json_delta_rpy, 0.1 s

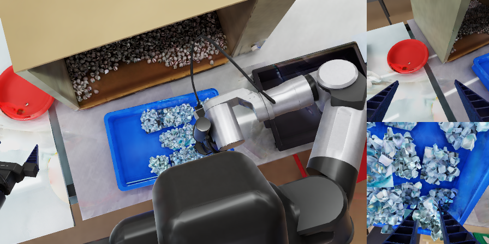R 189 -115 50, -8 6 -100, 15 -99 -7, 35. L 348 414 199, 76 -32 -57, -39 -92 -1, 103. Camera 134 1 1095, 16 -5 -99, -29 -96 0

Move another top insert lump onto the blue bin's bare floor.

{"right": {"position": {"x": 0.7, "y": -0.1, "z": 5.0}, "grip": 0.00}}
